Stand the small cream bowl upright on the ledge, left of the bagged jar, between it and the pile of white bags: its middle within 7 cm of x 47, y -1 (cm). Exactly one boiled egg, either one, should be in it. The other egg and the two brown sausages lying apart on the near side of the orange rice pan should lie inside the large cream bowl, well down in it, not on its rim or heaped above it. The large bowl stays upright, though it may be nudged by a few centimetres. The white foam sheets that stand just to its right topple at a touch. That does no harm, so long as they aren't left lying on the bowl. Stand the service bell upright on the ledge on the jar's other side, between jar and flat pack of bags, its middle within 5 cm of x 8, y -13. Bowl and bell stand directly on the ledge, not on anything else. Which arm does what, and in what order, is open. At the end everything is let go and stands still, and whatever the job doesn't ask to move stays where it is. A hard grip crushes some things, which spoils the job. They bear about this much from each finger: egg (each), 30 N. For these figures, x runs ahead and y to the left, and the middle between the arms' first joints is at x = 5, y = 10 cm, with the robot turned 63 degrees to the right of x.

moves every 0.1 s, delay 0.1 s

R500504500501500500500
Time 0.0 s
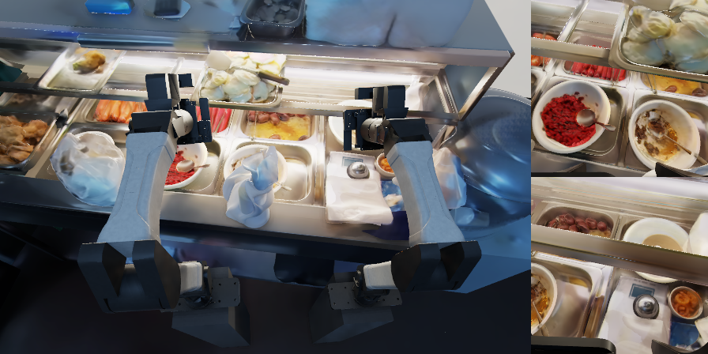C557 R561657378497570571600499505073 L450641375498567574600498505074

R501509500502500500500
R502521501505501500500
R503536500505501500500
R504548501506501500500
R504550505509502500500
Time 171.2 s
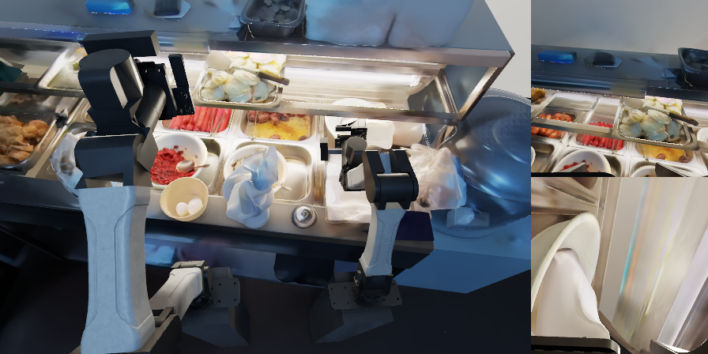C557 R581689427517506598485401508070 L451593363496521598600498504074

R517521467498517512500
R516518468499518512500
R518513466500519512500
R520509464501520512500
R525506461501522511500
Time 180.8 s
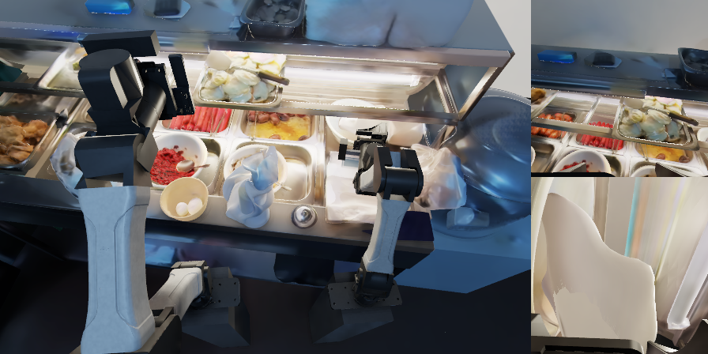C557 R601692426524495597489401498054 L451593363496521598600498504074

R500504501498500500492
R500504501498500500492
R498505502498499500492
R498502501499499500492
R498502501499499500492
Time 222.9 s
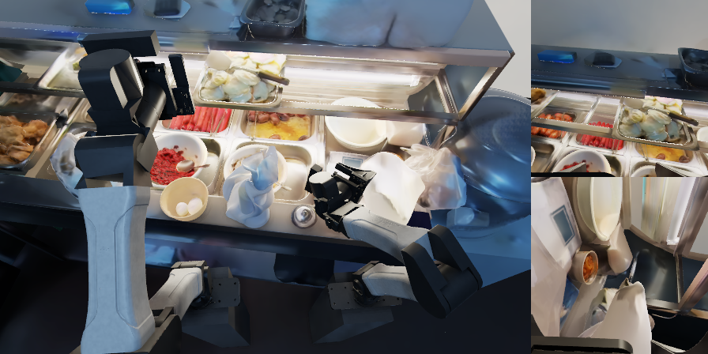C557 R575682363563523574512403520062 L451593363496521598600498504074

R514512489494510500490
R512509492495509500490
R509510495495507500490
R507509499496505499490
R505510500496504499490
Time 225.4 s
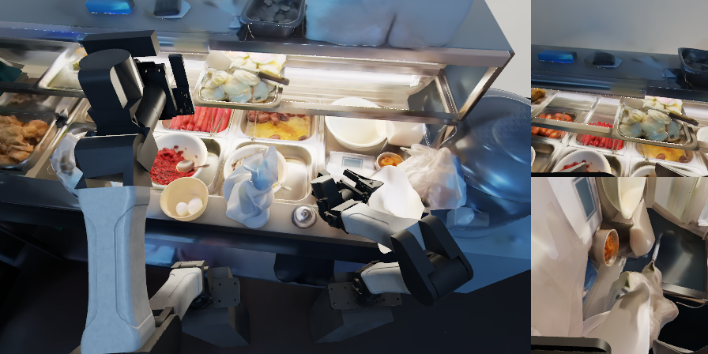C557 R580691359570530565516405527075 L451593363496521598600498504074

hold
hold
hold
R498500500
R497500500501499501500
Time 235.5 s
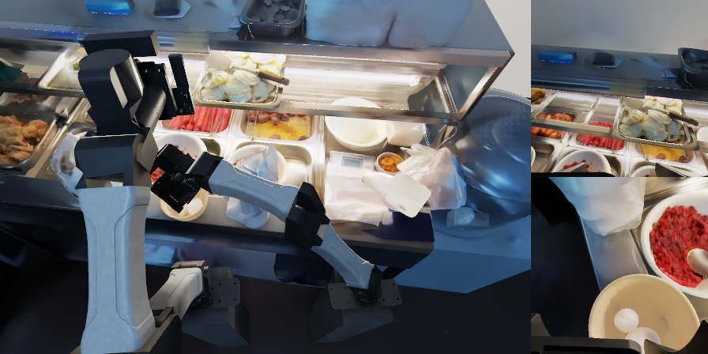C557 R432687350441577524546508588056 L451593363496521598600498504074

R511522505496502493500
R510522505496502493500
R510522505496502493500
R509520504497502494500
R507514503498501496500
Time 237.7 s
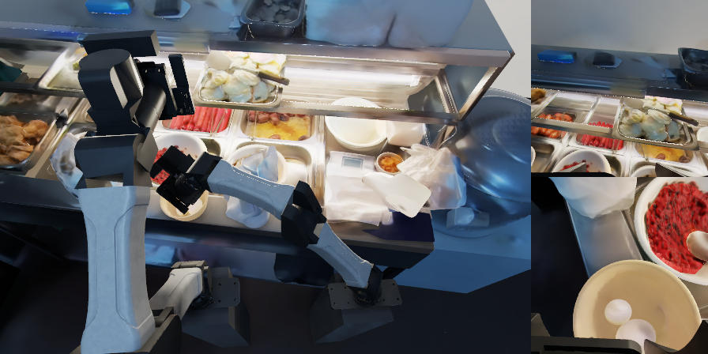C557 R436694351448582522549508587056 L451593363496521598600498504074

R480519509
R481517509
R485510508
R487510506
R489512505
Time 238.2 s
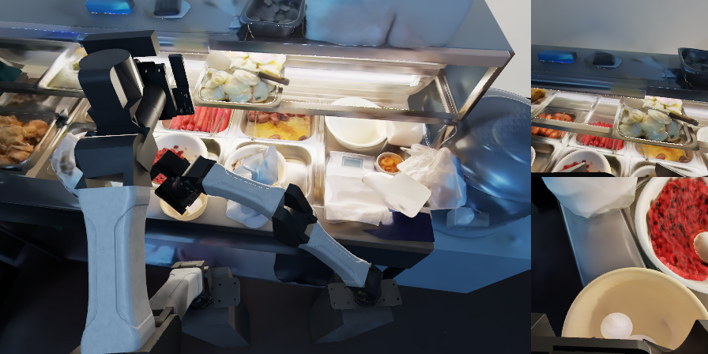C557 R431700354448583522549508587051 L451593363496521598600498504074

R490513504
R492511503
R494512503
R494513502
R494513502
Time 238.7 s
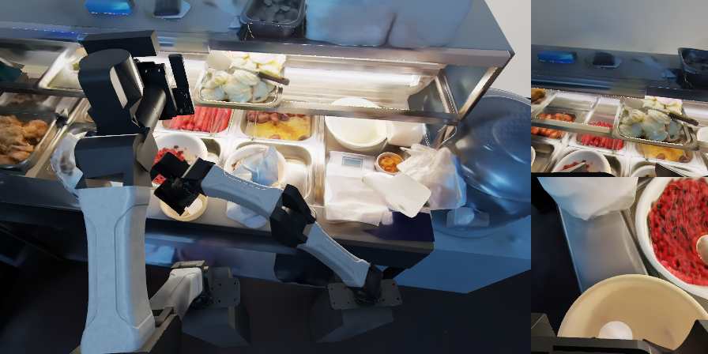C557 R430702354447582522549508587051 L451593363496521598600498504074

R495514502500500500496
R495515502
R496513501
R496512501
R497511501
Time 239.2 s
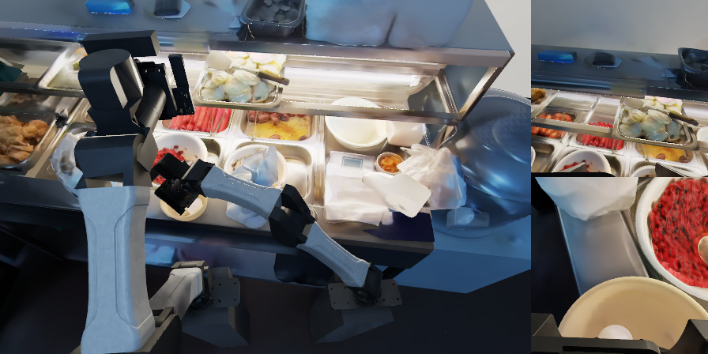C557 R429704355447581522549508587045 L451593363496521598600498504074

R497510500
R497510500
R497510500
R497509500
R498508500
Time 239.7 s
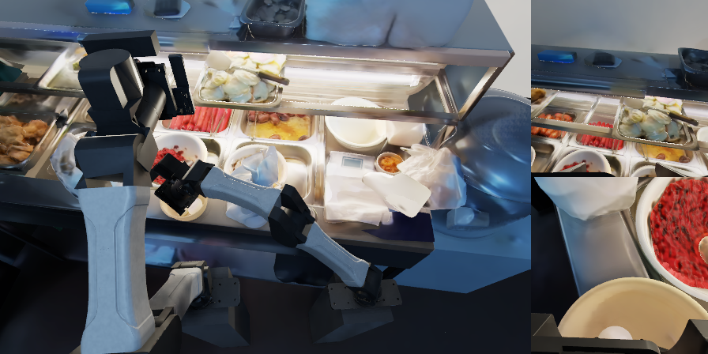C557 R429704355446581523549508587045 L451593363496521598600498504074

R499507499
R500505499
R501504498
R502503498
R502503498
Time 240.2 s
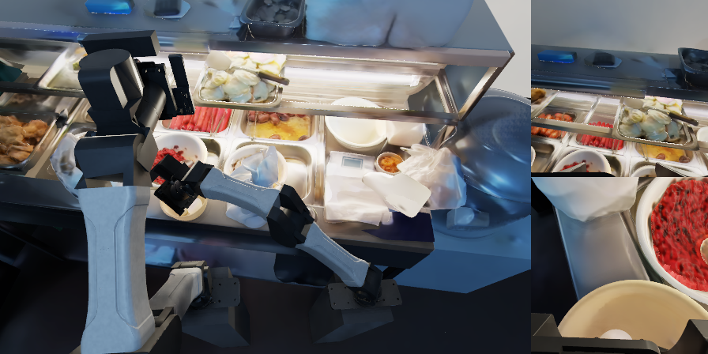C557 R428706355446581523549508587045 L451593363496521598600498504074

R502503498
R502502498
R502502498
R502502498
R503502498
R503501498
R503502498
R502502498499500499495
R502502498499500499495
R502502498499500499495
R503501499499500499492
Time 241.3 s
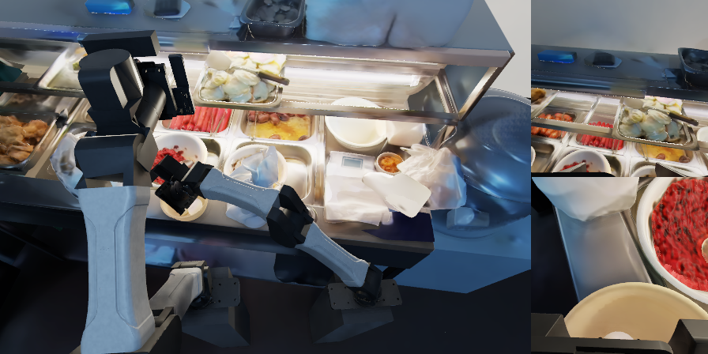C557 R428706355446581523549508587038 L451593363496521598600498504074

R502500500500500499492
R502499500500500500492
R502499500500500500492
R501499501500500500495
R501499501500500500495
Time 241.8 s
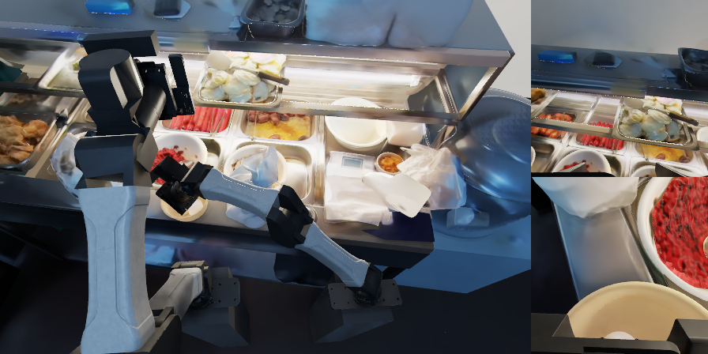C557 R428707355447582522549508587033 L451593363496521598600498504074

R501498501500500500506
R501498501
R501498501
hold
hold
hold
hold
R501498500
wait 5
R499495500501499501500
R498491501501499502500
R496481502502500504500
R494471503503500506500
R493456504505499509500
R490442505507499513500
R484424504510499519500
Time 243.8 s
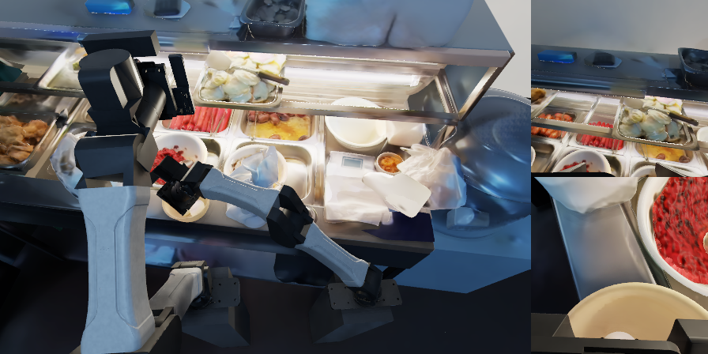C557 R429706354448583522549508587033 L451593363496521598600498504074

R483425503510499519500
R483428505510499518500
R478417503512498522500
R478428503511498520500
R473417497512497524500
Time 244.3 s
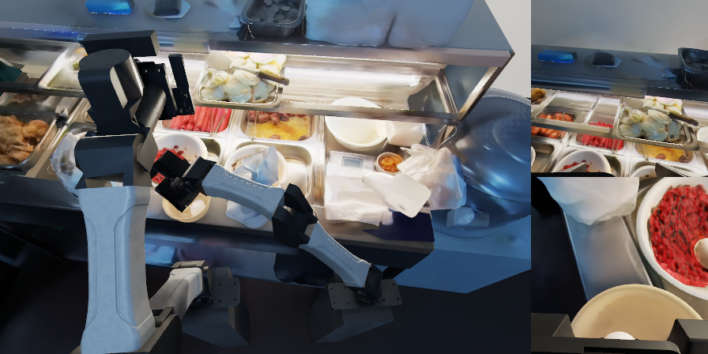C557 R430699354445580523549508587033 L451593363496521598600498504074

R473421498512497524500
R474428500511497522500
R470419497513497526500
R472427500512497524500
R475431501511498522500
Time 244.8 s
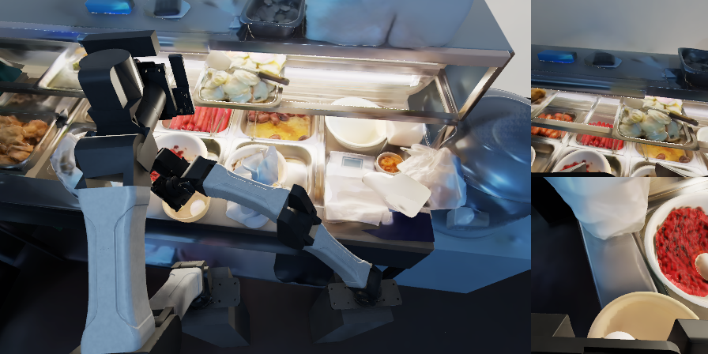C557 R427691351440576524546509588033 L451593363496521598600498504074

R475427501511498523500
R475425500512498524500
R476427501511498523500
R478429501511498522500
R480434503510498521500
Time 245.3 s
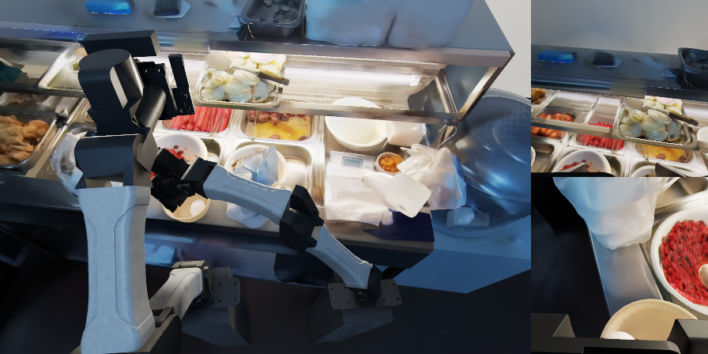C557 R425687349435572524544509589033 L451593363496521598600498504074

R481438504509499520500
R482439505509499519500
R483440505509499518500
R484443504509499518500
R485450504508499516500
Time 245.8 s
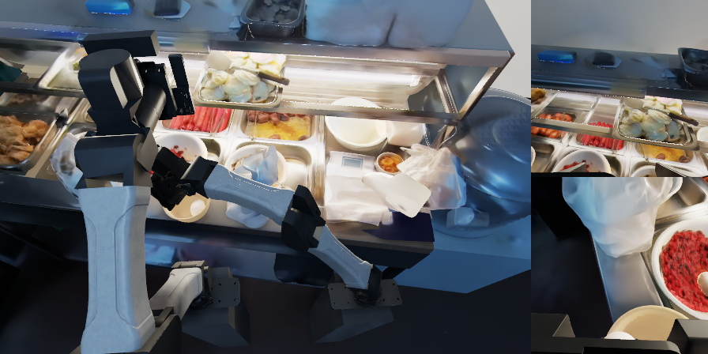C557 R423683349432568526543509590033 L451593363496521598600498504074

R486463504506499513500
R489483504504499507500
R492502503
R495510502
R496510502
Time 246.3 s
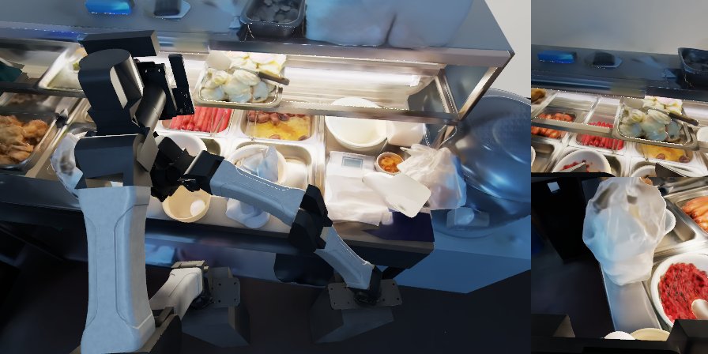C557 R420669349423557529541510591033 L451593363496521598600498504074

R496511502
R497514502
R498516501
R499514501
R500508500
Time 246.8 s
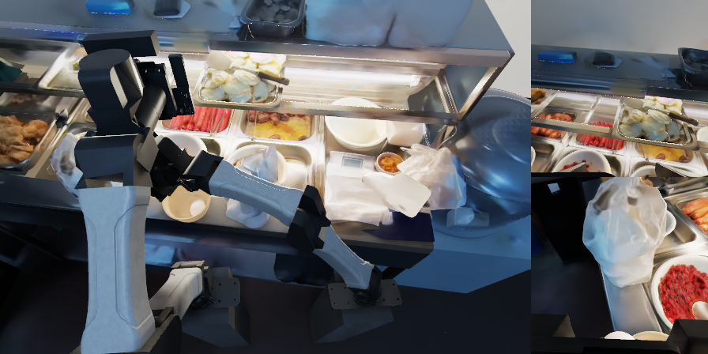C557 R419670350423556529541510591033 L451593363496521598600498504074

R501502500
R502498500
R502497499
R502497499
R502497499
R502497499
R502498499
R502498499
R501498499
R501498500
R505498497
R508497494
R518497485501500500500
R525489478503500501500
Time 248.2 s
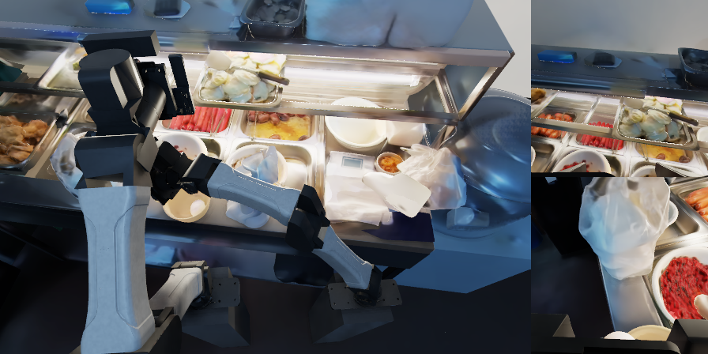C557 R421675349425561528541509591033 L451593363496521598600498504074

R530478474506500504500
R528467475508501507500
R526466480509502508500
R527472483509503507500
R529481484508503505500
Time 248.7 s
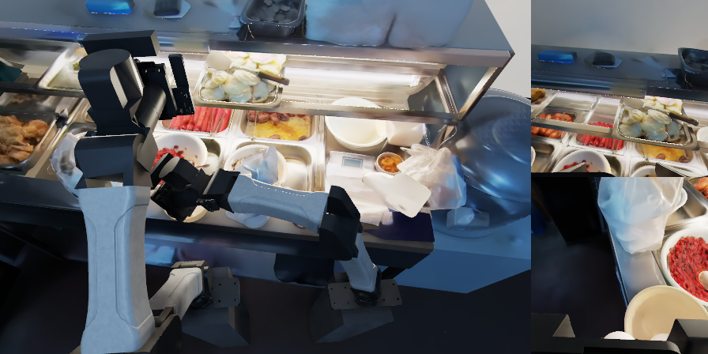C557 R435674336426562526538507592033 L451593363496521598600498504074

R533489483507503503500
R525490490506503503500
R526491491506502504500
R529490491506502505500
R537494488506501504500
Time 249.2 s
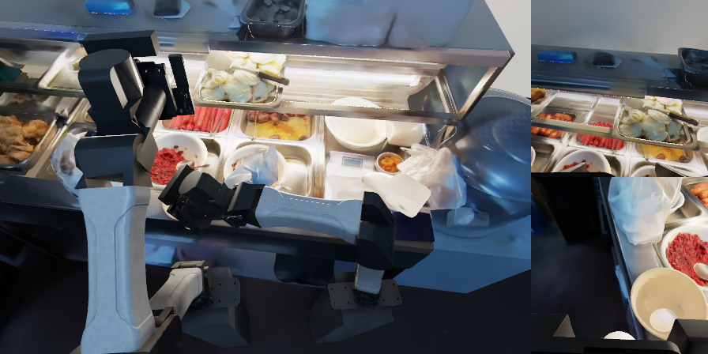C557 R447672328425560527537504593033 L451593363496521598600498504074

R528492491506501504500
R527491492506500506500
R530495493505500507500
R538500491505499506500
R528498494504499505500
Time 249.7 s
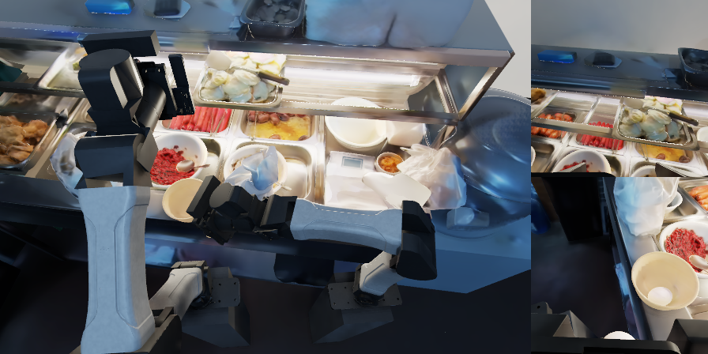C557 R461673322423557528534501594033 L451593363496521598600498504074

R526496496504500506500
R529498496504500507500
R539504493503500506500
R532502495502500505500
R530500499502501505500
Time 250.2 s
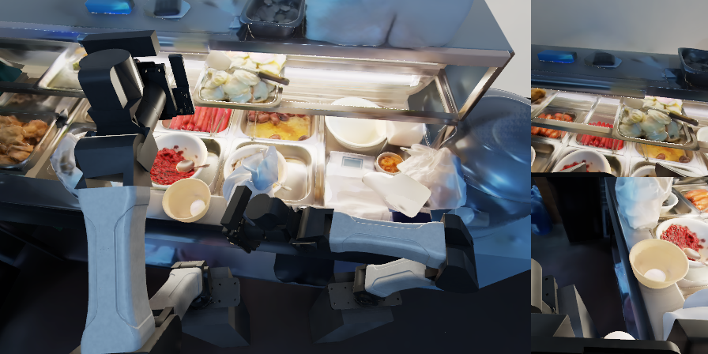C557 R476673318420552528533500594033 L451593363496521598600498504074

R533502504502504505500
R542508505502506504500
R534507505502505503500
R534507508502507502500
R537512511501509500500
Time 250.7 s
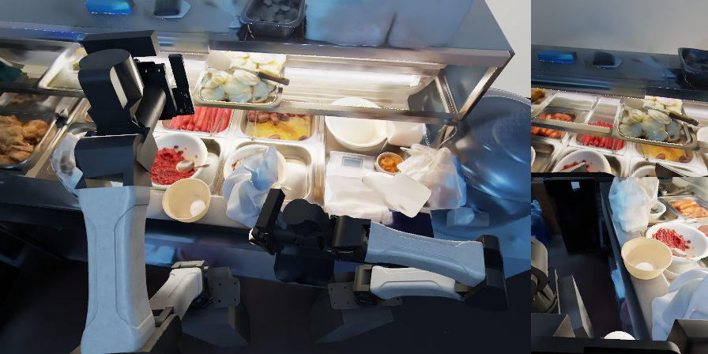C557 R489672318416544532536500593033 L451593363496521598600498504074

R546518513500512499500
R538517510499510497500
R537517513499511497500
R538519517499513497500
R545523520499516497500
